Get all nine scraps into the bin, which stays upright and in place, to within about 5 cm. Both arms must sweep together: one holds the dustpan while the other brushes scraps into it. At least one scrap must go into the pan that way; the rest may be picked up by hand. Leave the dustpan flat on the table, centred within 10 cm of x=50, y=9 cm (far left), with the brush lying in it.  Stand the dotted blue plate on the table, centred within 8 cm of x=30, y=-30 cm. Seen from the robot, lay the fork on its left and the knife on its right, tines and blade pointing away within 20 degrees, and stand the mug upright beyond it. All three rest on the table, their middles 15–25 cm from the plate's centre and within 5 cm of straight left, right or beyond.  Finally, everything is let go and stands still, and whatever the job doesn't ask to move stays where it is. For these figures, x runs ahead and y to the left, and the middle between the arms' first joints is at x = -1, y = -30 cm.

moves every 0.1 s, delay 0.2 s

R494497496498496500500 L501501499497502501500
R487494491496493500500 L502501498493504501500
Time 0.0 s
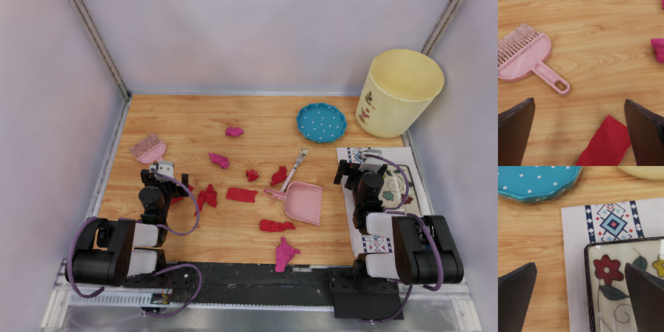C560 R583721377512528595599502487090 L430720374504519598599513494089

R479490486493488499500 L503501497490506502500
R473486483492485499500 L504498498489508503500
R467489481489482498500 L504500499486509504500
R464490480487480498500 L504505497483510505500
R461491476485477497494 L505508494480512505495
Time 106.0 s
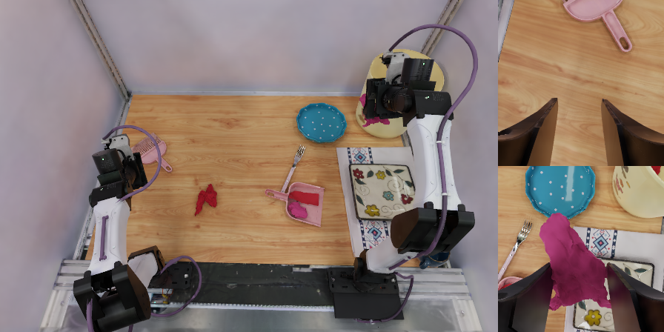C560 R587664395498566575600499503054 L406707364483566573597500523043

R573483574519521498500
R569491569519515497500
R564487568520512496500
R555478562522509495500
R548472555522507495500
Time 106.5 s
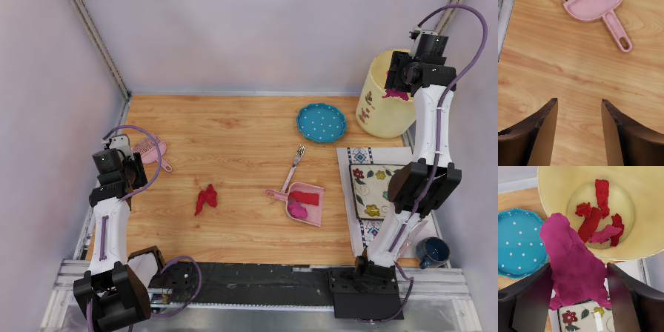C560 R611668420519561577597499477054 L406707364483566573597500523043

R537469541520505496500
R530465532518504496500
R520464520516503496500
R513465511513503497500
R509469504511502498500
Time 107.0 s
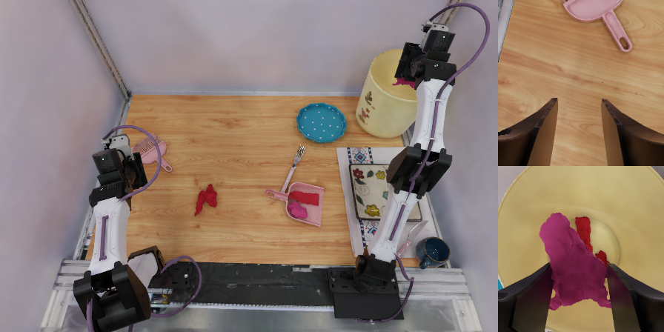C560 R625672437525552582596499471054 L406707364483566573597500523043

R508468503511502498500
R508469503510502498500
R508469503510502498500
R507470503510502498500
R506476503508501498500
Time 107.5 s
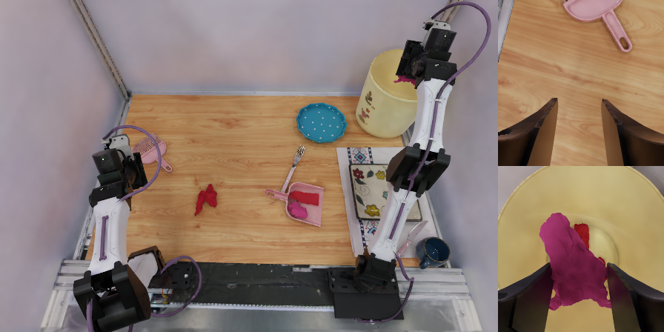C560 R626670438526550583596499470054 L406707364483566573597500523043

R504486502505501499500
R501490500503500499500
R499493500
R499495499
R499497498
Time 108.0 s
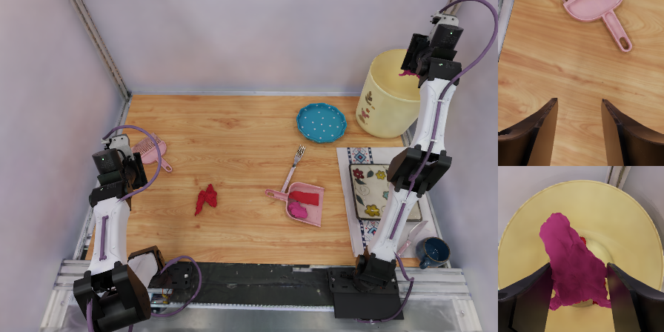C560 R628665440528543586595500469054 L406707364483566573597500523043

R498498498
R498499497
R498499498
R498499498
R499498499
hold
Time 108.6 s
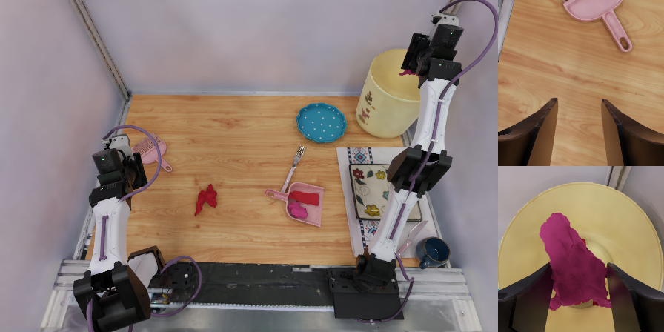C560 R628664440528543586595500469054 L406707364483566573597500523043

hold
hold
R499499499500500500530 L506508514501493500500
R499498499500500500530 L512515528502487501500
R488499492498499501524 L518527546504477501500
R477500486497498501500 L518534555507468502500
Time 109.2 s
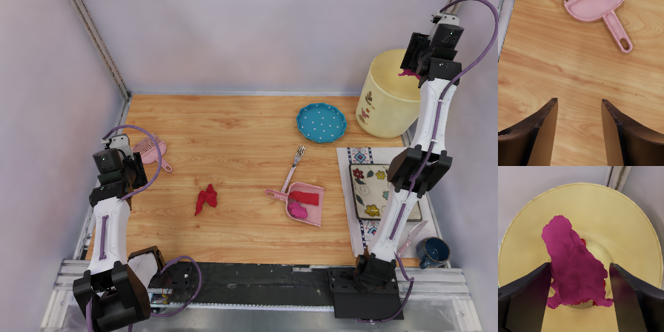C560 R628664440528542586595500469071 L407707365482566573597500524043

R455503472493496501500 L510534552509463503504
R438498464494495501500 L504525548512462504500
R423499460492492499500 L498507544516466505505
R420504458491490498500 L497497544517469505500
R426519457486487495500 L498494536516476504500
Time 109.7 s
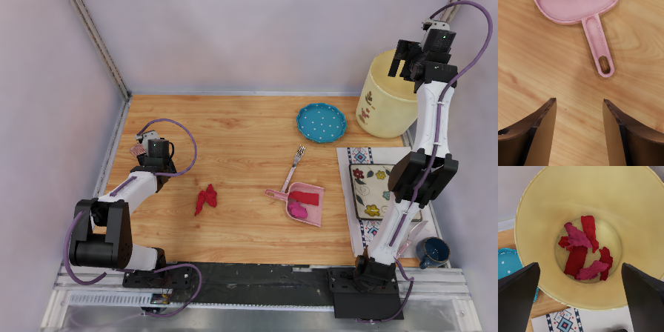C560 R616665429523550583596499473083 L418726380463569562588506546046

R433538454480484493500 L497497527512480503500
R438556451474480488495 L495496516509485503500
R439566449470475484495 L495493510507490502500
R440570446469471481491 L496491506506493502500
R442568445469469479493 L497491505504495502500
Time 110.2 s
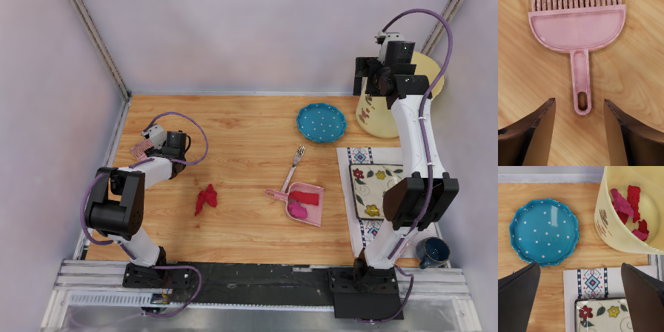C560 R585667413508560580600492496081 L419729390447562559576503565048

R444567442469468478491 L497492505504496502500
R445565441469467477495 L498492504503497502500
R446565440469467477493 L498494503502498502500
R448565439468467477500 L499496502
R449569439467467476493 L499498501
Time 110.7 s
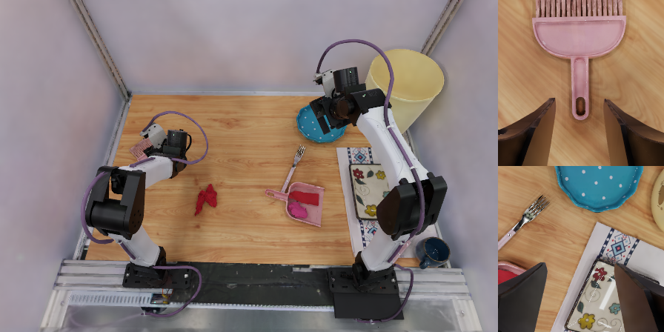C560 R558686394493581558589479540069 L418727391444559559573501568048

R451574439466467474500
R454575439466468473494
R457570440467468474500 L500502499
R464560445471472476494 L500502499
R468549452474474478500 L500502499
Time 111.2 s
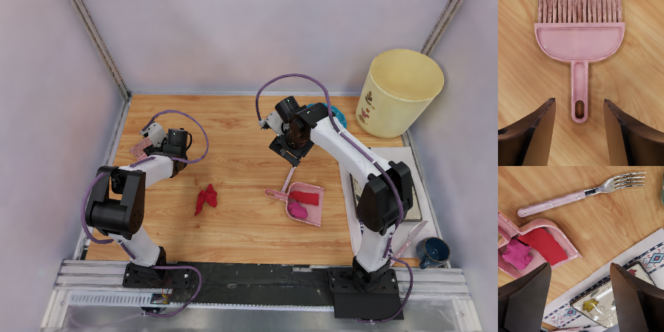C560 R534703377492595531561480576061 L418726392443558559572501569048

R474539458478478481500 L500502499
R478533462479480483500 L500502499
R492525470484487486500 L500502499
R503517478487492489500
R511511484490496490500
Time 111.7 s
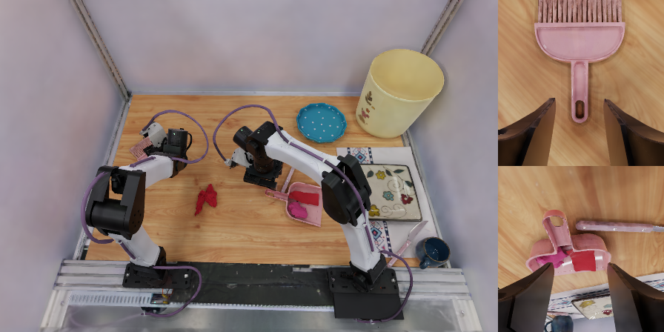C560 R515721362506600507528492596055 L418726392443558559572501569048

R512509487491498491500
R512509488491499492500
R511509489492499492500
R509509490493499493500
R508507492494499494500
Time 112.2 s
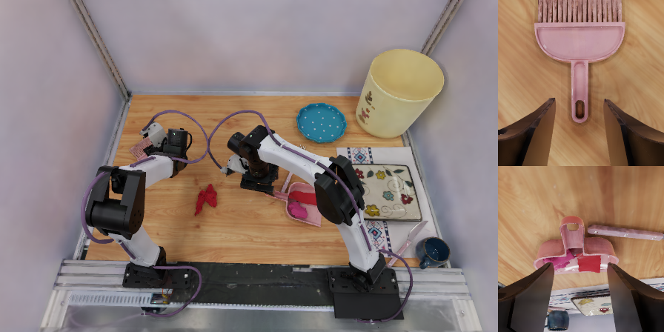C560 R515722359509600503524495597055 L418726392443558559572501569048

R505503494496499496500
R502499497
R500498499
hold
hold
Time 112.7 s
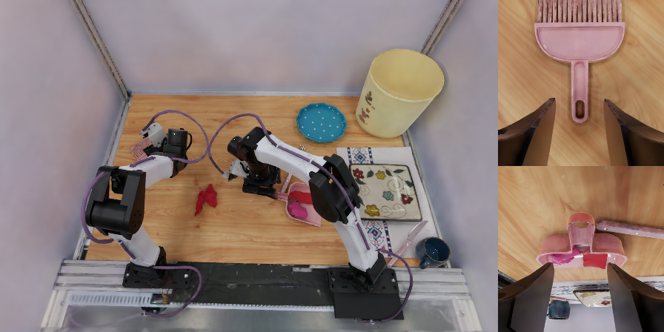C560 R517724357515599497523500597055 L418726392443558559572501569048

hold
R500501500 L496509503
R500502500 L493517507
R500505500 L490524511500499500500
R501508500 L486526513
R501513500 L488522509
